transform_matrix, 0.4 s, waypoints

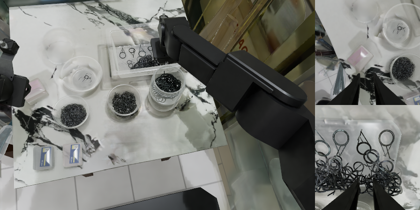R 597 -105 27, 2 -1 -100, -4 -100 0, 22. L 529 296 118, 38 -18 -91, -43 -90 0, 22. Camera 215 79 718, 32 -17 -93, -21 -97 10
right matrix: 0.999 -0.045 0.015 0.597 -0.045 -0.999 -0.006 -0.105 0.016 0.005 -1.000 0.027; gripper: 0.022
left matrix: 0.819 -0.428 0.382 0.529 -0.389 -0.904 -0.179 0.296 0.422 -0.002 -0.907 0.118; gripper: 0.022

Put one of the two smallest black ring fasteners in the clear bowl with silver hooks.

right matrix: 0.999 -0.037 -0.001 0.591 -0.037 -0.999 -0.008 -0.106 -0.001 0.008 -1.000 0.019; gripper: 0.021
left matrix: 0.819 -0.428 0.382 0.529 -0.389 -0.904 -0.178 0.296 0.422 -0.003 -0.907 0.118
